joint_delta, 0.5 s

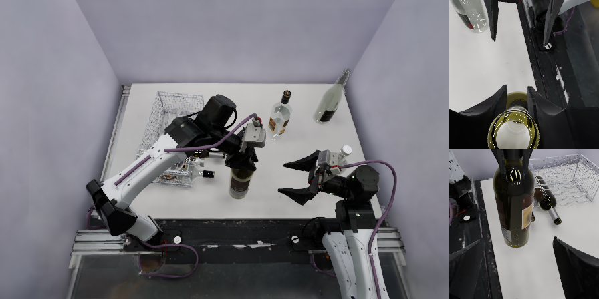R joints -1 21 29 -7 -72 1, 137 -142 275, 31 95 0, 95 -31 -1, 83. L joints -49 86 95 -49 47 30, 163 -45 318, -21 -87 -46, -98 21 4, 27. Camera -158 46 961, 49 -1 -87, -1 -100 0

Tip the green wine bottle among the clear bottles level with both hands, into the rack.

R497509512491480493501 L500507503509499501473
